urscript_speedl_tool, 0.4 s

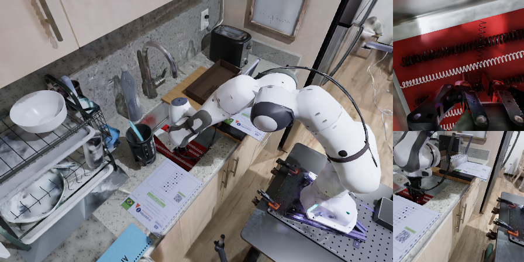R -92 1047 723, -6 99 -9, -64 3 77, 27. Camera 1074, 0 77 64, 100 0 0

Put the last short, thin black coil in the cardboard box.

speedl(in_tool([0.001, 0.000, 0.001, -0.01, 0.00, 0.01]), a=5)
rq_move(255)
